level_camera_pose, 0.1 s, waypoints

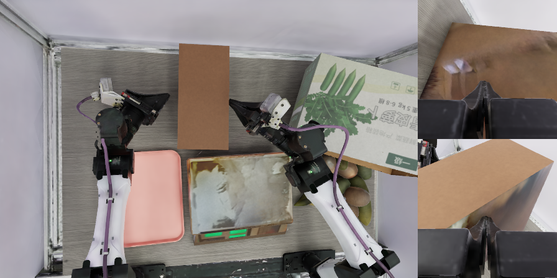R 164 618 83, -77 16 61, 62 -1 78, 0. L -7 714 111, 46 40 80, 24 -92 32, 0. Camera 852, 17 99 -1, 99 -17 0
R541654271423516561562499578000 L498678278546540580524408532000

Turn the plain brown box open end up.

R533653269423517562563502578001 L493668273565536566538408513000
